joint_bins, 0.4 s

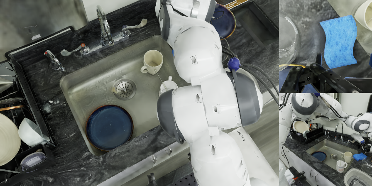R joints 8 38 -38 -92 28 122 0, 640 -267 83, 3 0 -100, 64 77 2, 83. Camera 154 196 999, 34 -17 -92, -45 -89 0

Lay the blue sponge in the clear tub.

129 128 127 127 128 128 127 240
